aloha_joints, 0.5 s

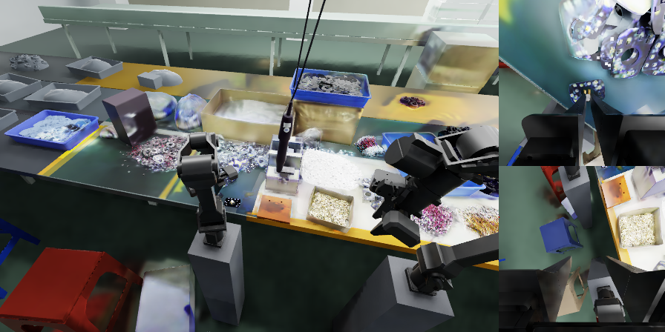R joints 87 61 77 -85 -5 15, -7 -110 248, -7 37 -93, 95 -25 -17, 53. L joints 20 75 36 -53 0 -25, 163 369 26, -2 -1 -100, 71 -71 -1, 5. Camera -371 100 715, 71 17 -68, 23 -97 0
[0.356, 1.300, 0.637, -0.929, 0.004, -0.430, 0.06, 1.526, 1.071, 1.345, -1.476, -0.085, 0.260, 0.61]

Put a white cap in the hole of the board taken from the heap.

[0.350, 1.315, 0.617, -0.896, -0.001, -0.444, 0.00, 1.526, 1.071, 1.345, -1.476, -0.085, 0.260, 0.61]
